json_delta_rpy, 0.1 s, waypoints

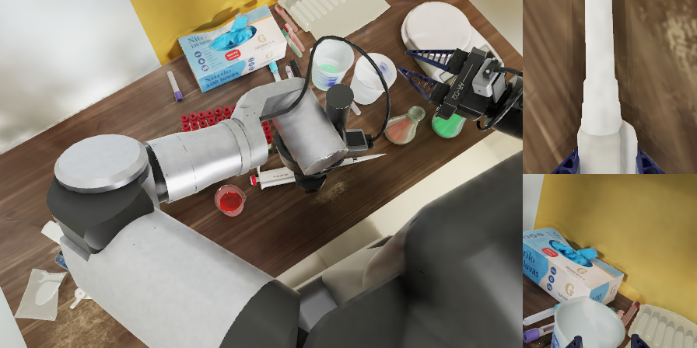R 300 -162 186, 85 52 -7, 51 -79 34, 29. L 243 55 22, -4 -18 -98, -95 30 -1, 33. Camera 109 235 759, 23 -13 -97, -48 -88 0

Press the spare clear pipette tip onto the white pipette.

{"right": {"position": {"x": -2.6, "y": -21.4, "z": -8.0}, "rotation": {"roll": -1.2, "pitch": 0.3, "yaw": -4.3}, "grip": 0.29}, "left": {"position": {"x": -0.8, "y": 2.7, "z": -4.0}, "rotation": {"roll": 0.3, "pitch": 0.3, "yaw": 0.3}, "grip": 0.00}}
